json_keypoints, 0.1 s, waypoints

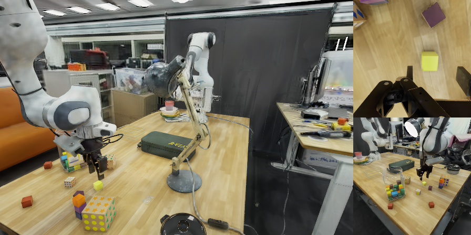R 514 65 66, -1 0 -100, 14 99 0, 62. Camera 155 -488 490, 83 46 -30, 49 -87 2
{"arm": {"points": [514.6, 65.6, 185.9, 508.0, 25.0, 66.0, 519.4, 105.9, 65.8]}}

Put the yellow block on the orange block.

{"arm": {"points": [513.8, 63.3, 164.6, 506.5, 23.2, 44.7, 519.2, 103.4, 44.6]}}
